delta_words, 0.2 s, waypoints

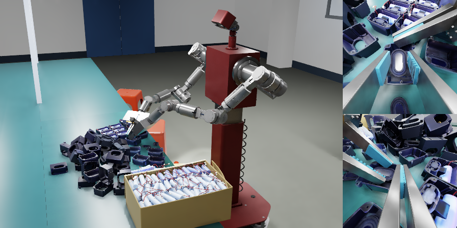R -240 795 1848, -33 40 -85, -93 -1 36, 0. L -211 797 1822, -60 71 36, 52 0 85, 29. Camera 840, 0 34 94, 100 0 0

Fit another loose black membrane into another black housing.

R down 2 tipaway 0 L down 2 tipaway 0 close 11
